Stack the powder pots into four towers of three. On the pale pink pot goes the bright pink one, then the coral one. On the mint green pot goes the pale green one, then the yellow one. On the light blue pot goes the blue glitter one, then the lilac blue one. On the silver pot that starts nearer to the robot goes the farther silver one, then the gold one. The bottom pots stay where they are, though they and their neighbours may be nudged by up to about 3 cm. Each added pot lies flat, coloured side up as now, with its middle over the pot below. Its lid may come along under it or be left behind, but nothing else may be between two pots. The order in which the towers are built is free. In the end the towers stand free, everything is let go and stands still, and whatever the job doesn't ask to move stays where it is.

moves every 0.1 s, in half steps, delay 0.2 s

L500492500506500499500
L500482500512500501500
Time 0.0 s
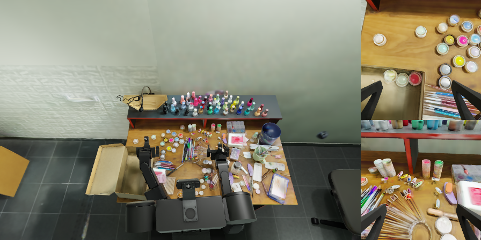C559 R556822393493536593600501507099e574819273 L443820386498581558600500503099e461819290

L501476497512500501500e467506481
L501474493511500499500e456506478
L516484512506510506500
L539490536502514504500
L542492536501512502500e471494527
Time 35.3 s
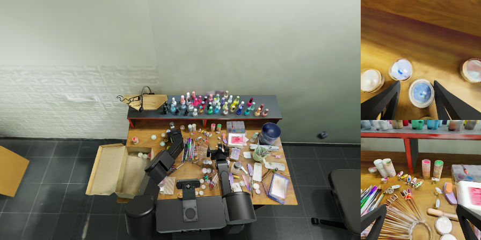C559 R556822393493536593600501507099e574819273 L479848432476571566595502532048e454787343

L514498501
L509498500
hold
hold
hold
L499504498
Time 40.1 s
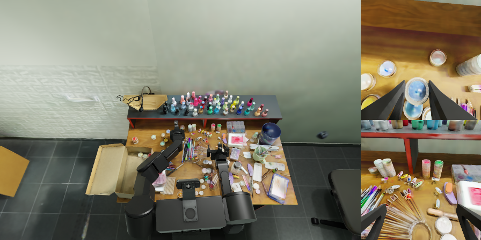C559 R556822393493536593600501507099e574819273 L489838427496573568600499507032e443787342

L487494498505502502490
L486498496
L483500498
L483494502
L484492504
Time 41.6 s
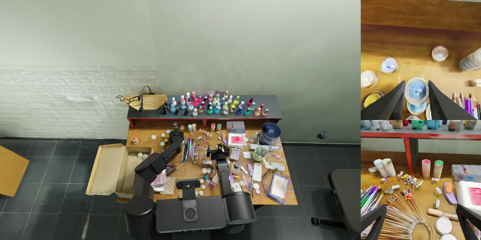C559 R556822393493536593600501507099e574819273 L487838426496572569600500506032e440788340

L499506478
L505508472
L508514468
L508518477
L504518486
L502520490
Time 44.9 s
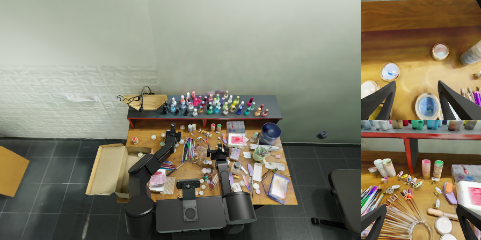C559 R556822393493536593600501507099e574819273 L481840429510570571599499487060e431786339

L459498533506506503500
L451498535505504504500
L449496532505504504500
L451492531505502504500
L458490523
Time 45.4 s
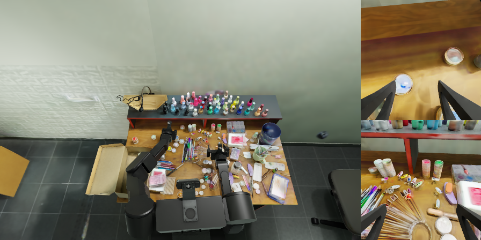C559 R556822393493536593600501507099e574819273 L476842434517568572598498479060e428783340

L468492517503496505500
L479494516
L484498513
L490500510
L496496509
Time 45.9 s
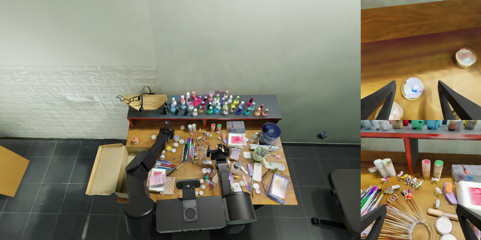C559 R556822393493536593600501507099e574819273 L472844436514568572598500481060e428783341

L500494509
L504492507
L502490508
L502488508
L502488508
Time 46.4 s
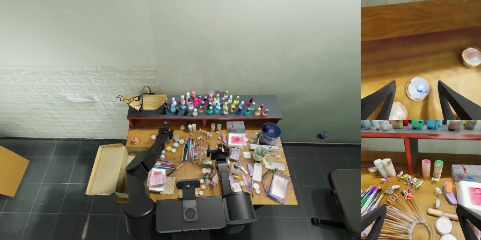C559 R556822393493536593600501507099e574819273 L471845436514568572598500481060e428783341

L502488508
L504488507
L501492506
hold
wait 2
L502506499500500500484
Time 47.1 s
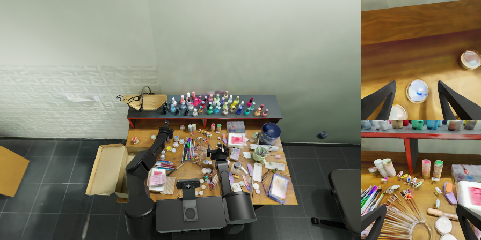C559 R556822393493536593600501507099e574819273 L472844437514567573598501481060e429782341

L502512499500500500484
L504518498500500500493
L500520496
L497524495
L496524493
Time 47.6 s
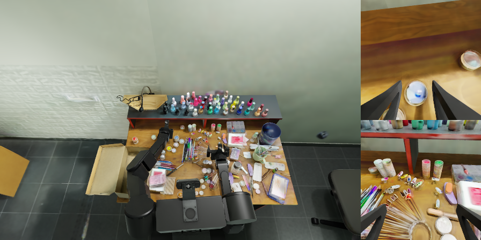C559 R556822393493536593600501507099e574819273 L473845438514566574598501481043e430782342

L497520490
L500514491
L501510493
L501510493
L501512493
L501512493
L501510493
L501510493
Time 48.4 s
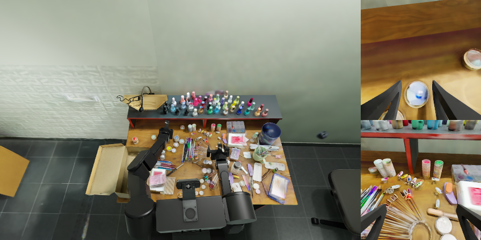C559 R556822393493536593600501507099e574819273 L472847438514566574598501481043e431783342

L501508493
L501508493
L501504497
hold
hold
hold
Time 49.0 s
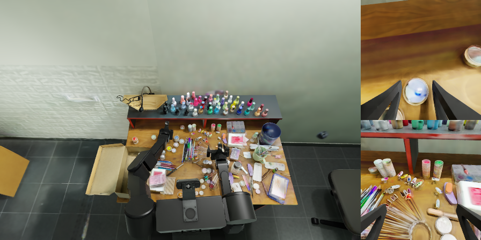C559 R556822393493536593600501507099e574819273 L472848437514567573598501481043e431783341

L500498500500500500478
L500498500500500500478
L500498500500502500488
L498500501500500500488
L496498502500500500488
L495494503
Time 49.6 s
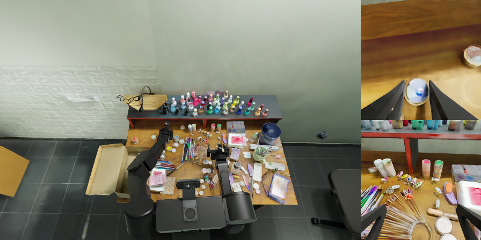C559 R556822393493536593600501507099e574819273 L472848437514567573598501480034e431783341

L488490507
L480474509
L475458509
L498432501
L526414493
L568416487508504498490
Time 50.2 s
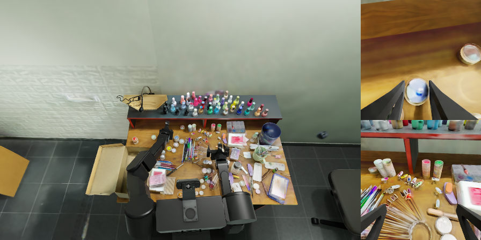C559 R556822393493536593600501507099e574819273 L471845435512570571598501482034e429783341

L577434484507506496490
L563456482505506497490
L550468487505506497490
L547480486503506496490
L540490485
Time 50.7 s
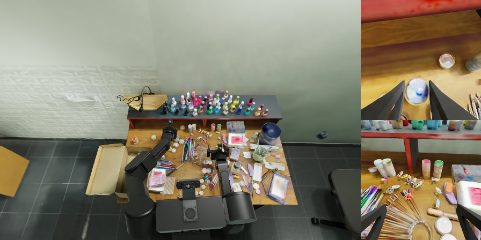C559 R556822393493536593600501507099e574819273 L482833431513567573598501482034e428782341

L539494484
L539496484
L531496486
L526496489
L517502489
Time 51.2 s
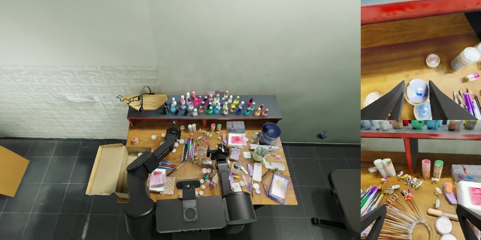C559 R556822393493536593600501507099e574819273 L488832429513567573598501481034e430783341

L510504488
L502508487
L499504489
L495502496
hold
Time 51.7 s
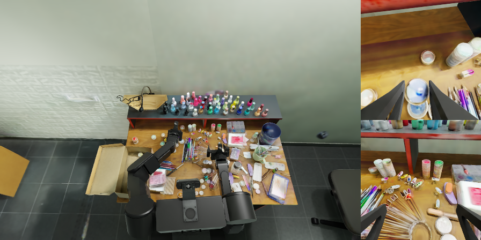C559 R556822393493536593600501507099e574819273 L490833427515567573598500480034e430785340

L496498500
L496498500
L496498500
L496498500
L496498500
L493500499
L493502499
L494502501
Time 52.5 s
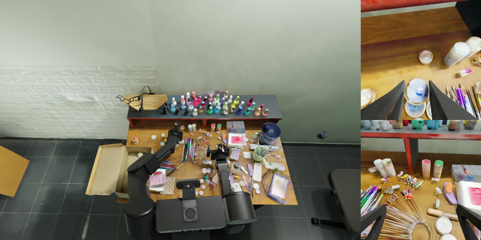C559 R556822393493536593600501507099e574819273 L490833426515567573598500480034e430785340

hold
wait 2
L495506487
L493510474
L495512469
L498508476
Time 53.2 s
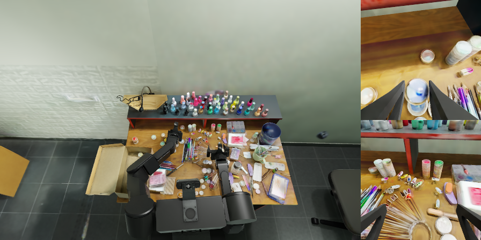C559 R556822393493536593600501507099e574819273 L489834424514567573598500480034e429785339

L501506486
L502508490
L498514492
L497512495
L501512497
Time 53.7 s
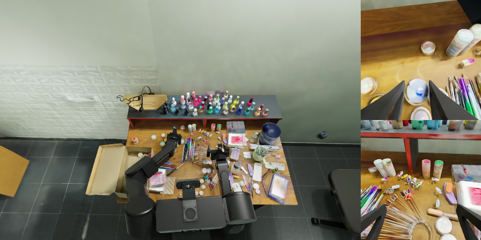C559 R556822393493536593600501507099e574819273 L488836421515567573598500480034e427788336

L504514498
L505514497
L505514497
L504508498
L504506500
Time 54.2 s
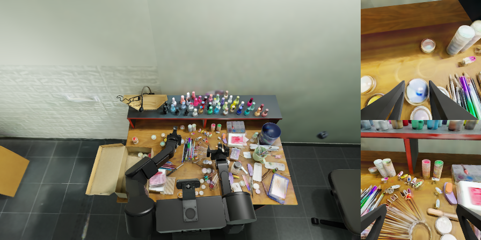C559 R556822393493536593600501507099e574819273 L488837421515566573598500480034e427788335

L504506500
L504506500
L504504500
L506500499
L508500498
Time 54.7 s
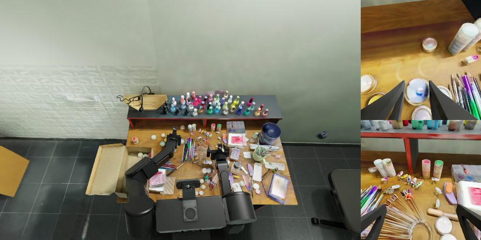C559 R556822393493536593600501507099e574819273 L487838421514567573598501480034e427788335

L509498500
L506500499
hold
hold
hold
L495498503500498500527
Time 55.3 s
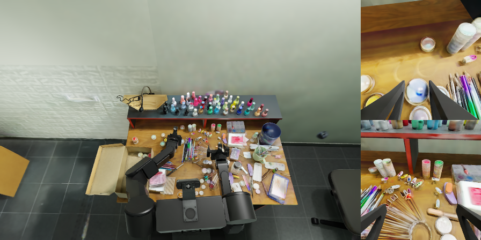C559 R556822393493536593600501507099e574819273 L488838420515567573598500480034e428788336

L490494503500498500527
L488464507500500500519
L485432510
L475438491502496499500
L455458472500490500500
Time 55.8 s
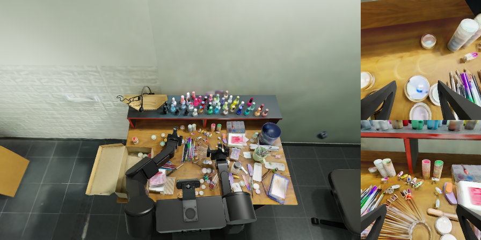C559 R556822393493536593600501507099e574819273 L488837419514570570598500480059e426788335

L461488464498492501500
L460504455494492501500
L454508448488488499500
L446502450491488500500
L441506450494488501500
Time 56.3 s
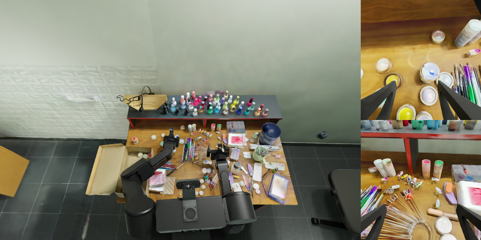C559 R556822393493536593600501507099e574819273 L479833411507573568600499491059e420788332

L446508450494488501500
L451512451491490500500
L467502472496494500500
L473502478497494499500
L473508478497494499500
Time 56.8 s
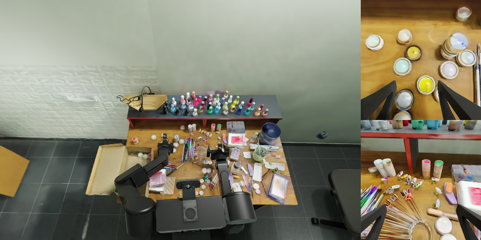C559 R556822393493536593600501507099e574819273 L469838400499578562600501501059e413790325

L469514476496494500500
L467510481496494500500
L476502488497494499500
L479498491
L486504494
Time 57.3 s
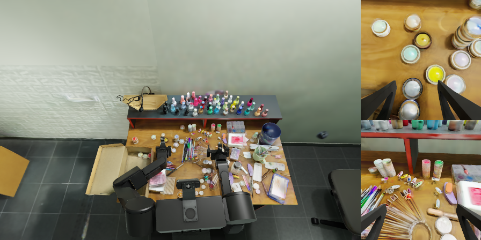C559 R556822393493536593600501507099e574819273 L465841395496580559600501505059e411791322

L486506499
L485510501
L485512501
L484512500
L488508499
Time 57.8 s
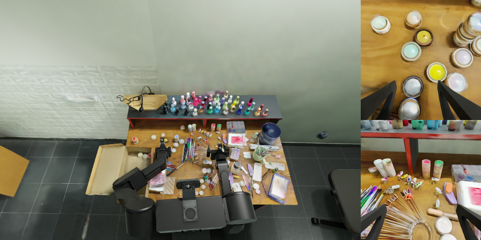C559 R556822393493536593600501507099e574819273 L465843395497580560600500505059e411792321

L489502501
L489500501
L488500502
L488500502
L492500502
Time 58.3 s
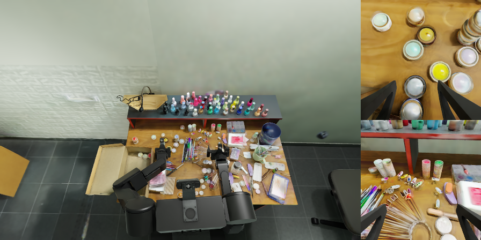C559 R556822393493536593600501507099e574819273 L464844394496581559600500505059e411792321

L495500498
L495500498
L496500500
L496500500
L496500500
L496500500
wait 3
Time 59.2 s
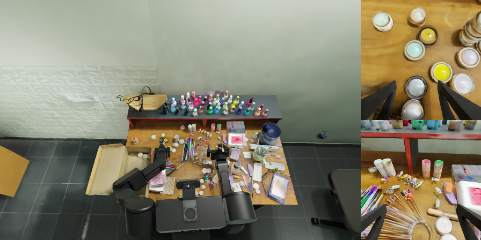C559 R556822393493536593600501507099e574819273 L463844394496581559600500506059e411792321

hold
L500506500500500500487
L500512500500500500487
L499518498498500501494
L501514497
L504512500
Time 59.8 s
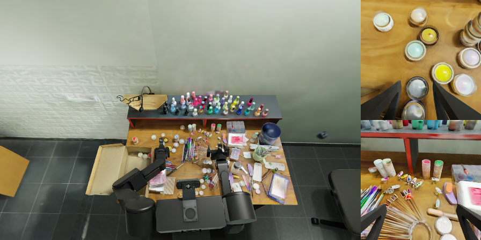C559 R556822393493536593600501507099e574819273 L463846394496581559600501506045e411792320

L506514499
L508514498
L510510497
L509504500
L510502502
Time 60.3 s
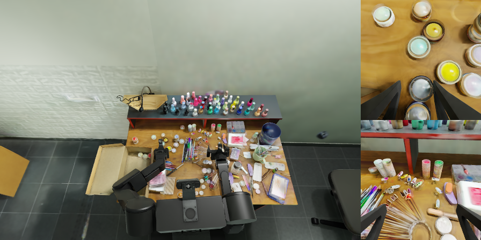C559 R556822393493536593600501507099e574819273 L461848394495581559600502506045e411793319

L509502500
L509502500
L511500499
L512500501
L512500501
L509500500
L506500499
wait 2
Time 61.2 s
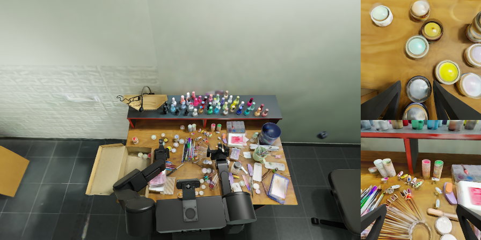C559 R556822393493536593600501507099e574819273 L462848394495581559600501506045e411793320

L503500501500500500473
L503500501500500500473
L500500500500500500486
L498500501500500500488
L498500501500500500488
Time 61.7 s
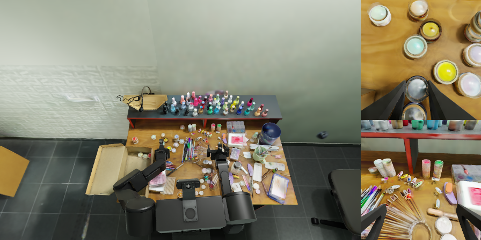C559 R556822393493536593600501507099e574819273 L463848394496581559600501506031e411793320

L497500499500500500488
L494498501
L489494501
L489464513
L493432524
L496428500507502501490
L496438471510502502490
L503468437
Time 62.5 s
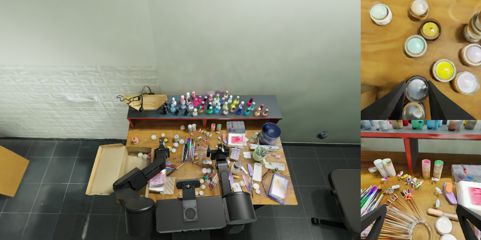C559 R556822393493536593600501507099e574819273 L463841395495582558600500508031e410792320

L506486447503506501490
L505492454
L495492462
L495494462
L494496467
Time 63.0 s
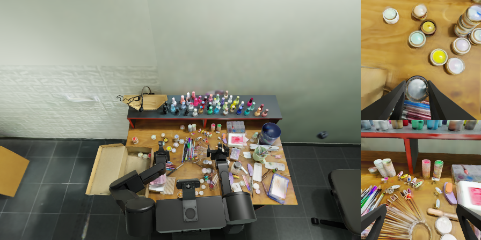C559 R556822393493536593600501507099e574819273 L464837384496581559600500507031e407791318

L497496472
L495494478
L494496485
L491498496
L489502506
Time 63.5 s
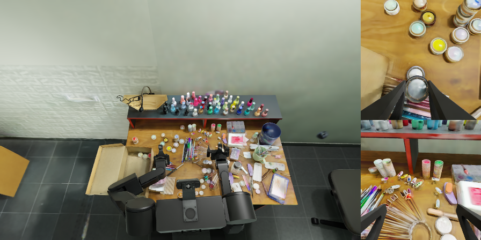C559 R556822393493536593600501507099e574819273 L464838379496581559600500507031e406792316

L487506509
L484508508
L485506506
L490502503
L491500500
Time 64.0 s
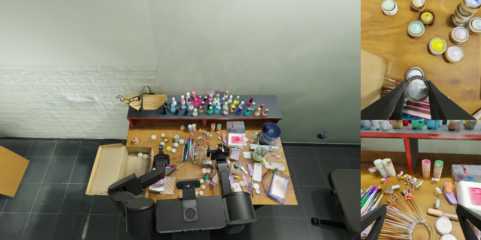C559 R556822393493536593600501507099e574819273 L464839380497580559600500506031e405792315

L491500500
L491500500
L491500500
L491500500
L491500500
L494500501
L496500500
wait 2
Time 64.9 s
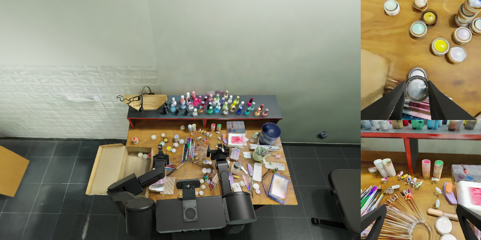C559 R556822393493536593600501507099e574819273 L463839380496580559600500506031e405792315

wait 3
L502500512
L502502521
L502500529
L506494524
L510494522
L513496520
